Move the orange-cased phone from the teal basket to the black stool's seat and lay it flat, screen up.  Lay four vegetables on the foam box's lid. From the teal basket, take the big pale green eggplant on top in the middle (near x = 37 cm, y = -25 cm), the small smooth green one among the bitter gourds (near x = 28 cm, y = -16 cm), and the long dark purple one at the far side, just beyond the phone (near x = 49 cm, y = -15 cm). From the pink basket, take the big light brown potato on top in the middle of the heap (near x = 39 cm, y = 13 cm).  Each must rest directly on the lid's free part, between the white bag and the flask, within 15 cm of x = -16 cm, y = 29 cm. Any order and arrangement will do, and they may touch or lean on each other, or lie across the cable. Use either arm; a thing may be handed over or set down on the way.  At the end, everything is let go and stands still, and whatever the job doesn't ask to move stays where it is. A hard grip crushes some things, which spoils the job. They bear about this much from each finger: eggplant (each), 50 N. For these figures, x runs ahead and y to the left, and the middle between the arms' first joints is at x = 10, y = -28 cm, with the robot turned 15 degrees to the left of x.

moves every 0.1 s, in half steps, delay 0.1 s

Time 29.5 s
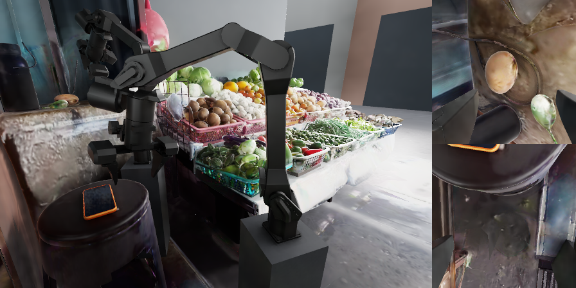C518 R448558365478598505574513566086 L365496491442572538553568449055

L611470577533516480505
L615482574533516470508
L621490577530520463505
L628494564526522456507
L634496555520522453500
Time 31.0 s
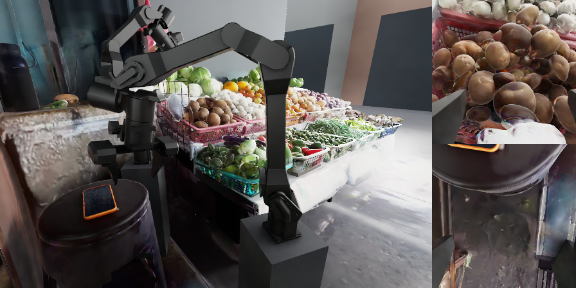C518 R448558365478598505574513566086 L464489507547569555573505431072

L615514420472514480500
L612520415471510484500
L608526406471508490500
L602528405473506494500
L591534399476502499500
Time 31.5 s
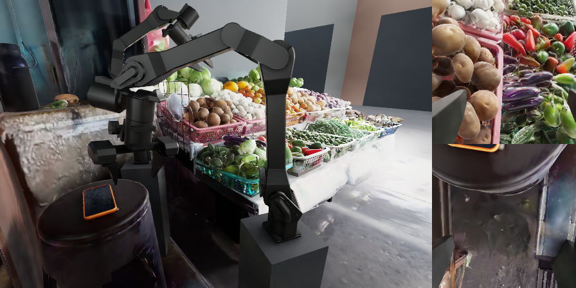C518 R448558365478598505574513566086 L492493485562572532564477427072

L583538397475500501500
L572554403476494505500
L564566411477488512500
L556586418481482521500
L552596429482476525500
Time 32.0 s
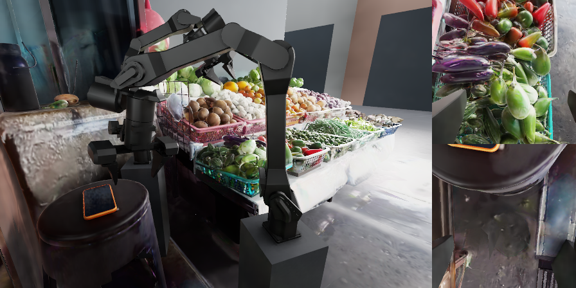C518 R448558365478598505574513566086 L511507461557580520569467435072

L548612439488470528500
L546620446491466531500
L541616449496468530500
L536606455499470526500
L529584461502474519500
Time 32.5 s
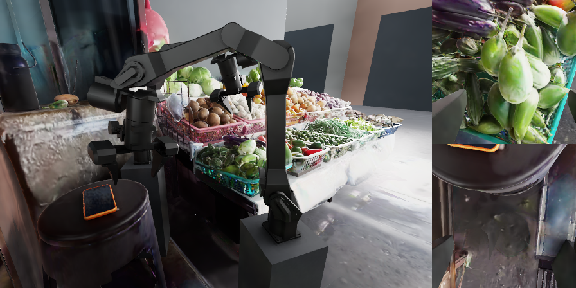C518 R448558365478598505574513566086 L523535447529592525589483459072

L521568468503480515500
L515546479502486511500
L509530486501492506500
L503514495
L501504496
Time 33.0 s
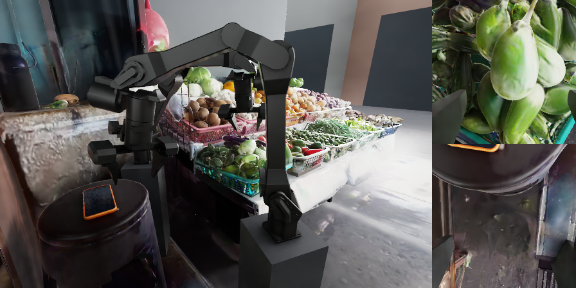C518 R448558365478598505574513566086 L527548441516594530595493471072

L502500500
hold
hold
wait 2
L502510502
L503520507502500502500
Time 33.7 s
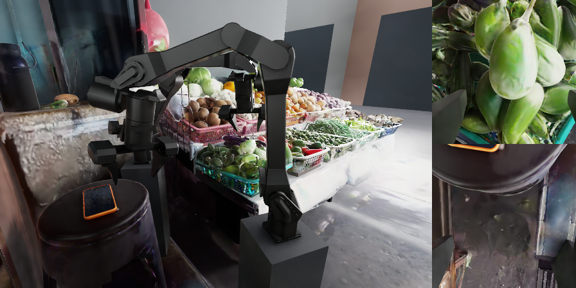C518 R448558365478598505574513566086 L527548440516594530595493471072

L508540512
L511552517
L510558519500500502500
L510552519
L507540514
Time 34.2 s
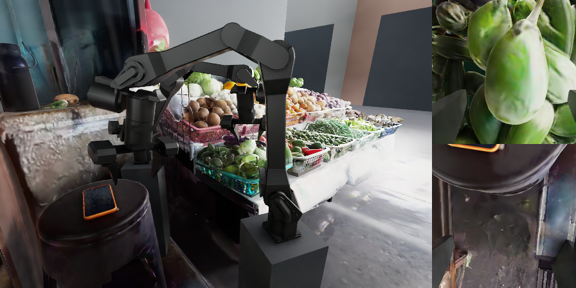C518 R448558365478598505574513566086 L529559444515594531596494471072

L506534509
L503520505
L501514504
L500506502500500502495
L500504502500500502495
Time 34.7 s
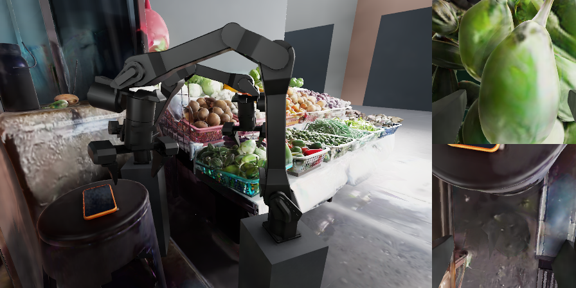C518 R448558365478598505574513566086 L530565446514594530596495471071

L500500500500500500490
L500500500500502500490
L500502500500502500490
L500500502500500500490
L498500500500500502490
